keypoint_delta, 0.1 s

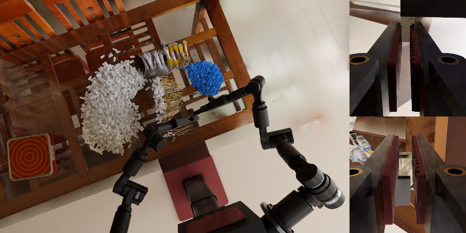R 129 1297 164, -66 72 -24, 67 70 25, 9. L 122 1297 132, 66 71 23, 67 -70 25, 6. Camera 1375, 0 99 11, 100 0 0

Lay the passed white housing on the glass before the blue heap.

R500500500506507502494494497 L503500497497504499505495502
